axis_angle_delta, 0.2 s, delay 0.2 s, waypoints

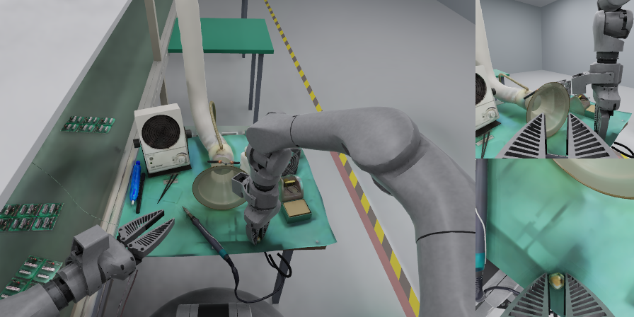R 528 -124 15, 0 0 -100, 68 -73 0, 20. L 468 115 192, 74 -65 -14, -66 -75 0, 29. Camera 14 -24 816, 73 -5 -68, -4 -100 3

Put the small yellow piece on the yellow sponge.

right position: 0.2 -0.4 3.0; rotation: -0.65 -0.65 -0.39 0.2; gripper: 1.4
left position: 0.0 0.1 0.0; rotation: 0.94 0.22 0.28 0.1; gripper: 3.0
